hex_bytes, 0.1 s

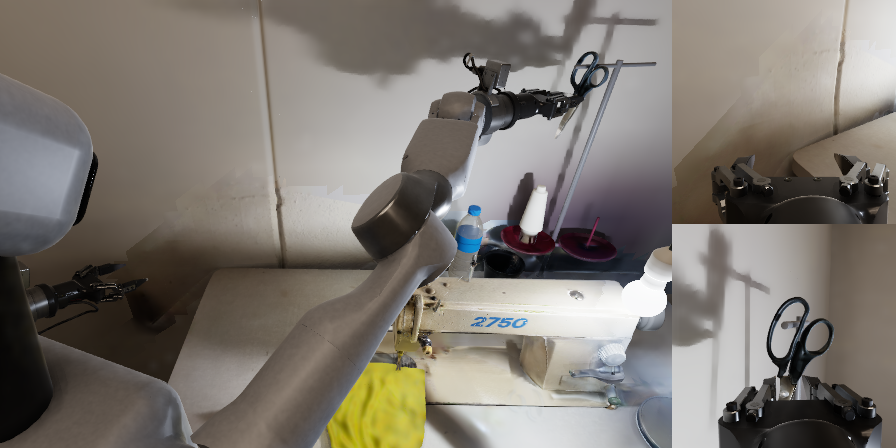R 490 279 853, 92 0 39, 39 -6 -92, 29. L -467 646 728, 58 28 77, 80 -3 -59, 88. Camera 779, 0 57 82, 100 0 0

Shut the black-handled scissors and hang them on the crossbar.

7CF7E9813800800800FFF800800800800800800000
